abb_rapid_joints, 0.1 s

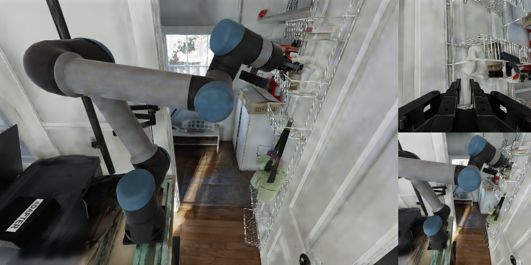R joints -192 -111 117 -164 -58 -190, 513 164 547, 88 36 -32, -37 93 4, 14. Camera 175 -376 655, 6 85 -53, 100 -7 0
MoveAbsJ [-191.9,-110.9,116.7,-163.7,-57.6,-189.8], vmax, fine, tool0;
g_MoveTo 14.0;

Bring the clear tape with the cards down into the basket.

MoveAbsJ [-204.9,-103.9,107.2,-166.2,-25.3,-195.1], vmax, fine, tool0;
g_MoveTo 0.0;
